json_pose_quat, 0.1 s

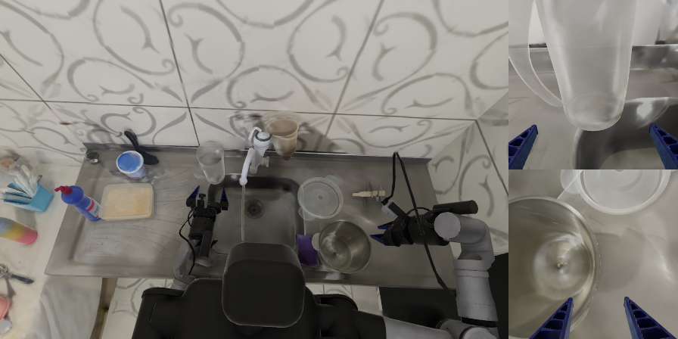R 293 -428 185, 26 43 -87, 69 -71 -15, 48. L 487 178 50, 99 -6 -14, -6 -100 0, 103. Camera 0 1 1128, 48 0 -88, 4 -100 2
{"right": {"position": [0.293, -0.428, 0.185], "rotation": [0.158, -0.903, -0.345, -0.203], "gripper": 0.048}, "left": {"position": [0.487, 0.178, 0.050], "rotation": [0.020, 0.753, -0.021, 0.657], "gripper": 0.103}}

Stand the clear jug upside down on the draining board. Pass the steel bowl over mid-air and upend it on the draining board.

{"right": {"position": [0.296, -0.421, 0.172], "rotation": [0.158, -0.902, -0.346, -0.202], "gripper": 0.047}, "left": {"position": [0.501, 0.178, 0.046], "rotation": [0.020, 0.753, -0.019, 0.658]}}
